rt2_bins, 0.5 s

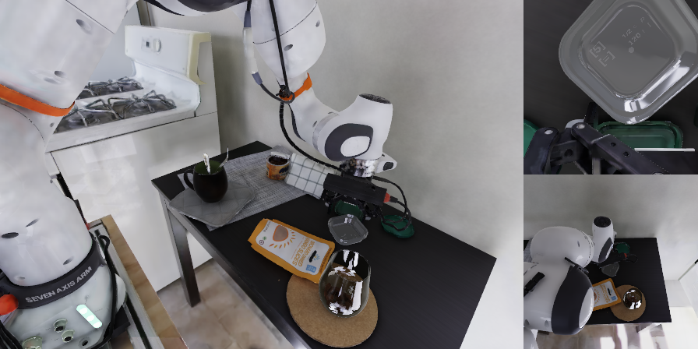R 614 -160 11, 0 1 -100, -34 94 1, 89. Camera 71 -422 511, 55 64 -54, 76 -65 1

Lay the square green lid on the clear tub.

0 128 128 127 128 128 128 0
